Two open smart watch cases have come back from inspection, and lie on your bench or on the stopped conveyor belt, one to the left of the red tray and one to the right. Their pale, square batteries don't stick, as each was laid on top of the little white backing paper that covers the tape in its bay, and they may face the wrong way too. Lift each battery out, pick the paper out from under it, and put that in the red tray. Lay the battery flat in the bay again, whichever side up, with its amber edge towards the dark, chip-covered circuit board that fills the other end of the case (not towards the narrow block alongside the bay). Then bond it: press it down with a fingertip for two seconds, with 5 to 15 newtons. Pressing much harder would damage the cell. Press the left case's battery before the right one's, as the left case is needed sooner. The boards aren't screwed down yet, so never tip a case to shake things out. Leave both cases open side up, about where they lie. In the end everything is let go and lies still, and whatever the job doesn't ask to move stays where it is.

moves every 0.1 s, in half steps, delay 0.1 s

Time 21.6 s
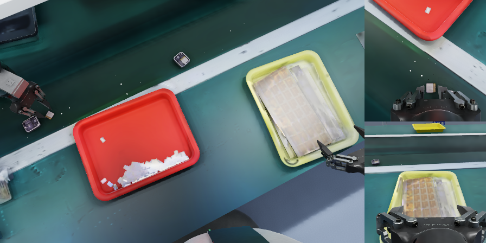C574 R591705301471557577594499535103e607660153 L396732320518598492456500410028e392605252

L493510503497500495500e497524504
L496506501e496518499
hold
L496500497
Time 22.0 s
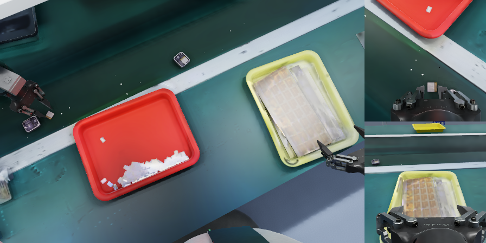C574 R591705301471557577594499535103e607660153 L395733320521597490456500410028e392609253

hold
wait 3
L500504498
L500508498
L500510498
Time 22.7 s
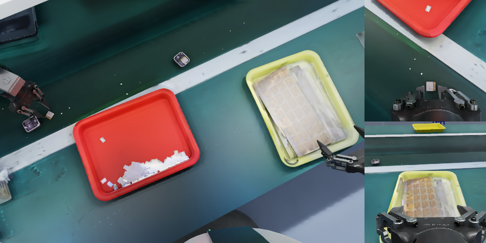C574 R591705301471557577594499535103e607660153 L395733320521597490456500410028e392609253

L500510500
L500510502
L502510502e495514495
L502506502e493514493
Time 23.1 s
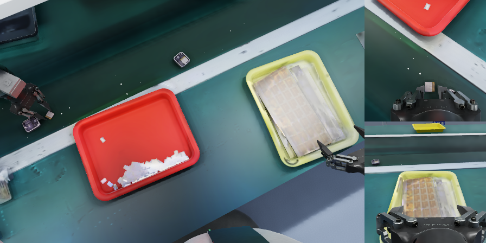C574 R591705301471557577594499535103e607660153 L395735320521597490456500410028e392610253

hold
L498502500500498500488
L500502502500498500488
L498502500500498500491
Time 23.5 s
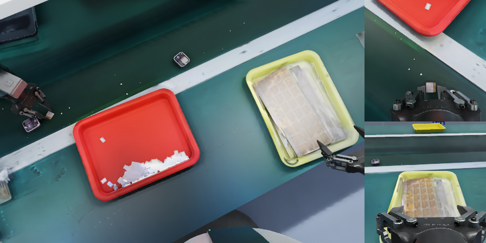C574 R591705301471557577594499535103e607660153 L395736320521597490456500410020e391612252

L500500500
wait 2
L500500500500500500506
hold
L500496500
L500492500
L500490500500484500500
L501488504502468500500
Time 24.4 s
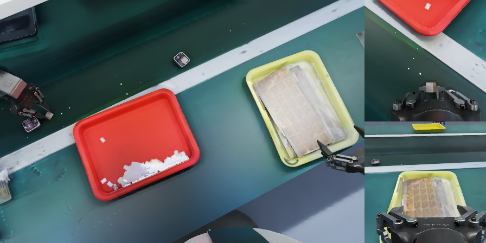C574 R591705301471557577594499535103e607660153 L395735320521597490459500409020e391611251

L502488500502464500500
L506486501500464498500
L506486501500464498500
L502486502500464500500
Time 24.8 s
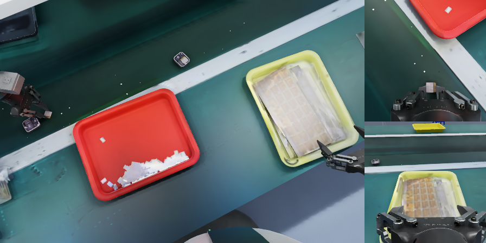C574 R591705301471557577594499535103e607660153 L394733320523597498489500401020e388610245

L504486503500466500500
L505486505502466500500e484502466
L504488503502464498500e483504464
L504490501502464498500
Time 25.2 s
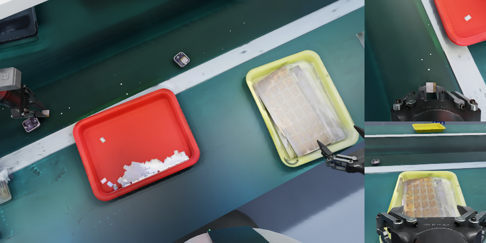C574 R591705301471557577594499535103e607660153 L393731320523597504516500401020e385609239

L500490500500464500500
L500490500500464498500
L498492500502464498500
L496494497502464500500
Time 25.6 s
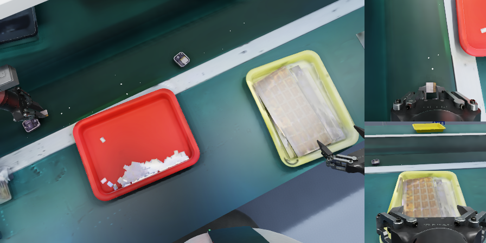C574 R591705301471557577594499535103e607660153 L392730319521597509540500408020e383610234

L498494498502464500500
L498494500502464500500
L496496497500464500500
L498496498500466498500
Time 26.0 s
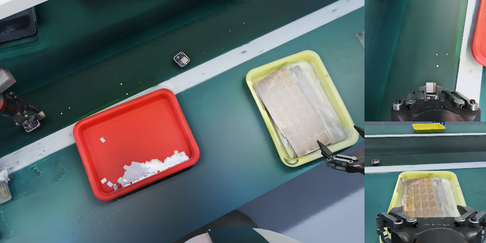C574 R591705301471557577594499535103e607660153 L389730317516597515567500426020e381611226

L496496497502464498500
L495498497502464500500
L499500494500466500500
L499500496500464500500
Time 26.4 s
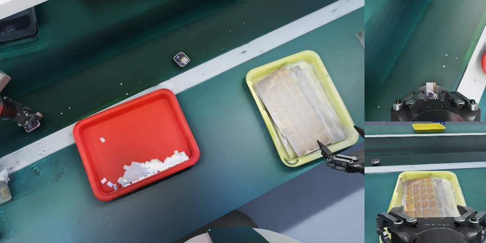C574 R591705301471557577594499535103e607660153 L387729316512597520585500447020e380610222

L497500495500464500500e506454509
L493496496500466502500
L490494498502466502500
L491498494500464502500
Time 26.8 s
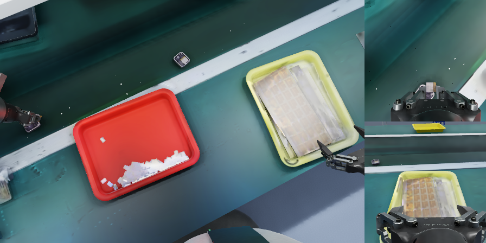C574 R591705301471557577594499535103e607660153 L386729315507597522595500470020e380605222

L493498494500464502500e507472507
L493494496502466502500
L493496496502466500500
L495498495500464500500e505484507
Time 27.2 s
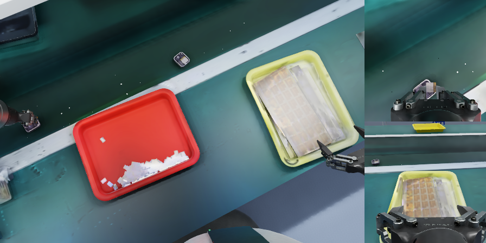C574 R591705301471557577594499535103e607660153 L384729313500597523600500501020e381601223

L495498497500464500500e509474518
L493496496500466502500
L491498496500464502500
L493498496500464502500
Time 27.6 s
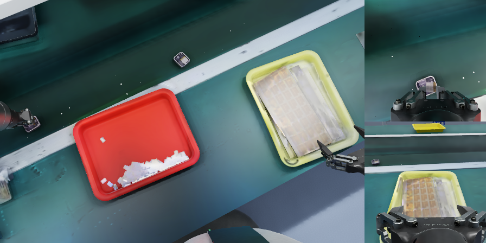C574 R591705301471557577594499535103e607660153 L382729311494597522597500525020e382599224

L496500499502480500500e509482516
L500500502e507482514
L498496502
L501496504
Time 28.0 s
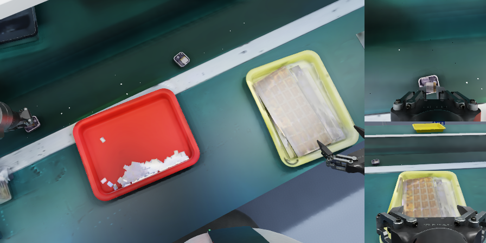C574 R591705301471557577594499535103e607660153 L382729310491597521593500537020e383597225

L501498504
L499498504
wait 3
L496500499500484502500
L493502494500468500500
L497508493498478500500
L496512491498488500500e504498511
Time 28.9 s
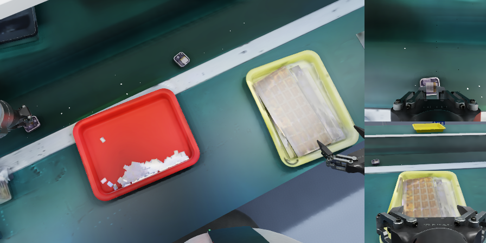C574 R591705301471557577594499535103e607660153 L381729310488597520587500549020e383597226

L493512494500490502500
L491512494500490502500
L497508495
L498502498
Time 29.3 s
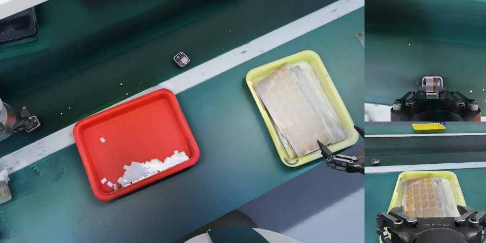C574 R591705301471557577594499535103e607660153 L380731309487597519583500555020e383597228

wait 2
L500502498
L501506496500502500500
L501506496
L503506496
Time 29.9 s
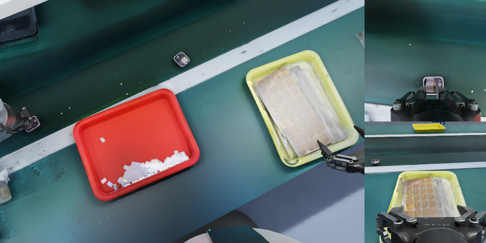C574 R591705301471557577594499535103e607660153 L380731309486597519583501555020e383597228

L503508496
L501508496
L499506496
L498504498
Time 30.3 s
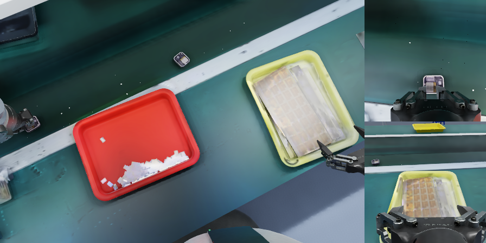C574 R591705301471557577594499535103e607660153 L380733308487597519584501555020e383597228

L498504498
L498504498e495510493
L498502498500500500514e495508493
L498502498498500500506
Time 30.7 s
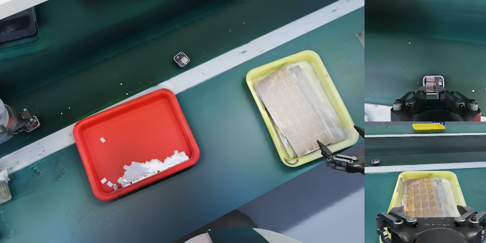C574 R591705301471557577594499535103e607660153 L380733308487597520584501555021e383598228

hold
hold
hold
hold
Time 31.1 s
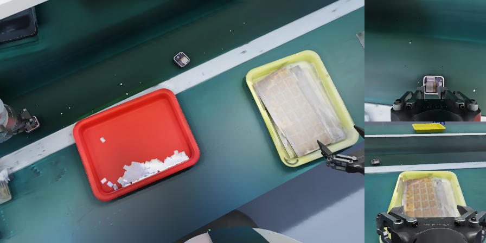C574 R591705301471557577594499535103e607660153 L380733308487597519584501555026e383598228

hold
L500498500
L500494500
L500490500
L502488502
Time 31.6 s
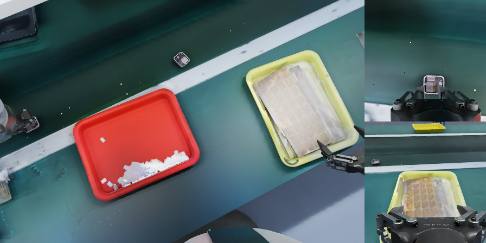C574 R591705301471557577594499535103e607660153 L380733308486597518584501555026e383598228

L498488498495498513500
L495488495490496529500
L503490496487498534508
L502496492485498534508e523504566
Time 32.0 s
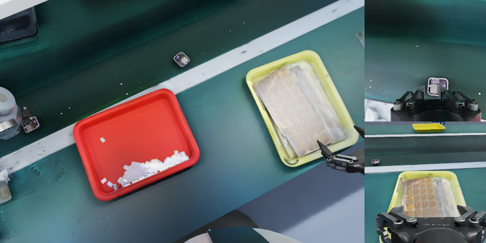C574 R591705301471557577594499535103e607660153 L377730307472595514581516557027e386596234

L498502491485498534505e523518566
L500508492485496534500
L503506496492498519500
L504504503e502510509
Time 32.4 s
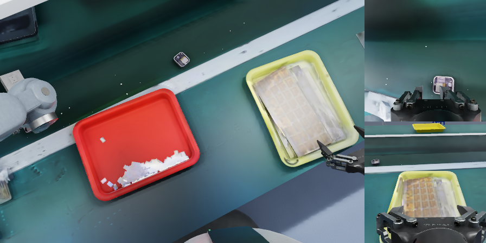C574 R591705301471557577594499535103e607660153 L377729306450587503573540556033e391597247

Le493508494
hold
hold
hold
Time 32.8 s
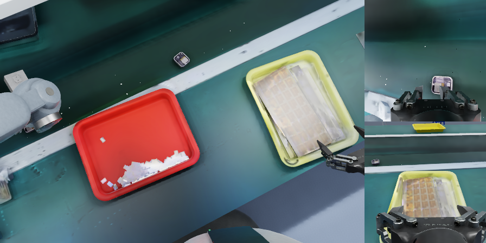C574 R591705301471557577594499535103e607660153 L377730306450586503572540556033e391598248

hold
L498502498
L497506495
L497508495
L500508498e487524485
L500506498e484528480
L504508493
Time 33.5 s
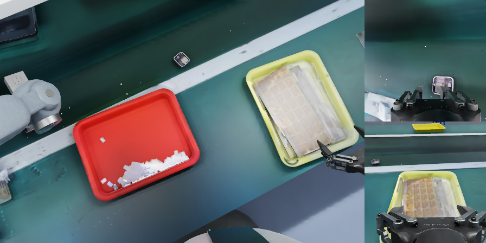C574 R591705301471557577594499535103e607660153 L376731305449586503572541556033e390600247

L503506495
L504508493
L504508491e490520488
L506508491e489522485
